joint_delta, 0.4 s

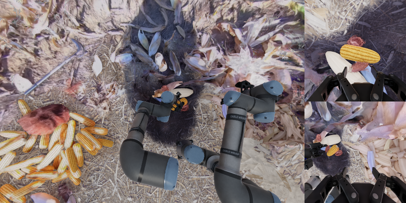R joints -114 -81 -106 -91 97 -15, 311 -458 253, -8 16 -98, -17 -98 -14, 87. L joints -109 -102 -127 -30 72 120, 396 -158 46, 7 -36 -93, -62 72 -32, 82. Camera 214 93 1144, 17 -6 -98, -8 -100 4

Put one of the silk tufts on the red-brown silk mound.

R500500500500500500501 L493478499525501494501
